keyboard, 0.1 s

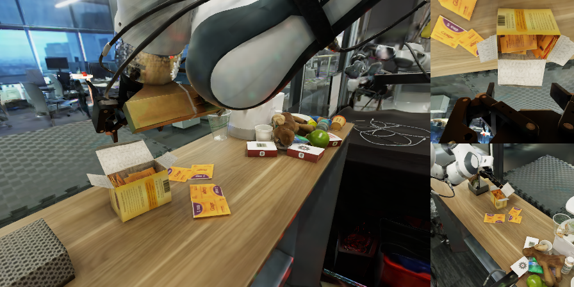R -161 146 417, -38 79 48, -79 0 -62, 83. Camera 313, -1 38 92, 100 3 0

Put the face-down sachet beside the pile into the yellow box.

esc
